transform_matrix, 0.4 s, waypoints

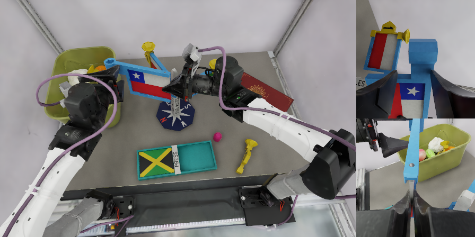R 332 48 320, 30 95 -5, 93 -31 -19, 4. L 370 201 344, 98 -1 -22, 22 -2 98, 56. Camera -33 32 816, 45 -3 -89, -7 -100 -1
right matrix: 0.193 0.933 0.302 0.332 -0.014 -0.306 0.952 0.048 0.981 -0.188 -0.046 0.320; gripper: 0.004
left matrix: 0.011 0.221 0.975 0.370 1.000 -0.020 -0.007 0.201 0.018 0.975 -0.221 0.344; gripper: 0.056

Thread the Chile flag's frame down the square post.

right matrix: 0.208 0.932 0.297 0.330 -0.005 -0.302 0.953 0.048 0.978 -0.200 -0.058 0.316; gripper: 0.000
left matrix: 0.011 0.214 0.977 0.370 1.000 -0.014 -0.008 0.201 0.012 0.977 -0.214 0.346
